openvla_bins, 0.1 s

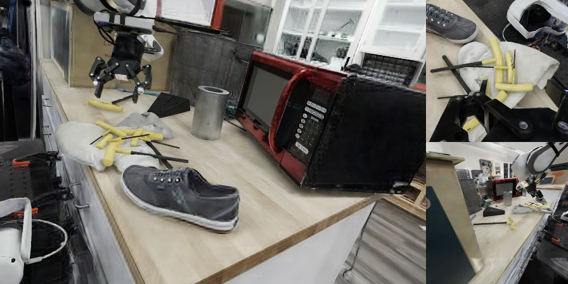R -240 -105 624, -12 94 -31, -99 -14 -4, 87. Camera 304, 19 -91 -38

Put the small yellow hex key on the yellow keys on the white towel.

128 128 128 127 128 128 255
